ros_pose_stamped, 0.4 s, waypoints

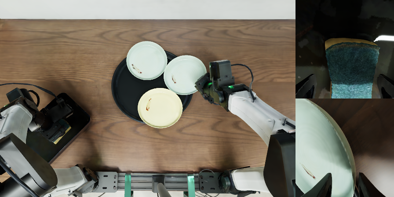R 370 -179 66, 48 12 -87, -63 -65 -43, 29. L 196 402 44, 0 0 -100, -66 -75 0, 67. Camera 64 36 787, 33 1 -94, 1 -100 0
right_pose: {position: {x: 0.3696, y: -0.1787, z: 0.0657}, orientation: {x: -0.886, y: 0.389, z: -0.201, w: 0.155}}
right_gripper: {position: 0.0288}
left_pose: {position: {x: 0.1965, y: 0.4019, z: 0.0437}, orientation: {x: 0.937, y: -0.350, z: -0.002, w: 0.000}}
left_gripper: {position: 0.0669}

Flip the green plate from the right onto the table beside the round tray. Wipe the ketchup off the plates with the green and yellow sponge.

right_pose: {position: {x: 0.3659, y: -0.1782, z: 0.0453}, orientation: {x: -0.890, y: 0.387, z: -0.190, w: 0.150}}
right_gripper: {position: 0.0281}
left_pose: {position: {x: 0.1893, y: 0.3959, z: 0.0257}, orientation: {x: 0.938, y: -0.346, z: -0.005, w: 0.011}}
left_gripper: {position: 0.0657}
